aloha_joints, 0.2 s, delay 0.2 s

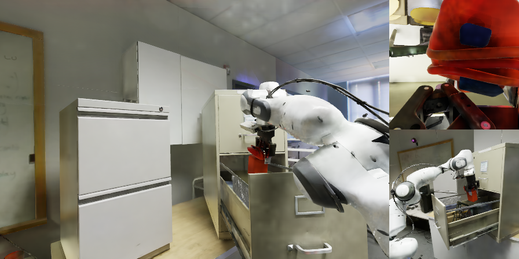R joints 39 30 -92 -71 34 84 76, 569 -255 420, 18 -11 -98, 87 -46 21, 58. Camera 43 514 555, 81 -58 2, -58 -81 -3
[0.689, 0.531, -1.611, -1.233, 0.591, 1.466, 1.322, 0.70]

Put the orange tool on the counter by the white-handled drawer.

[0.791, 0.528, -1.631, -1.059, 0.583, 1.368, 1.461, 0.21]
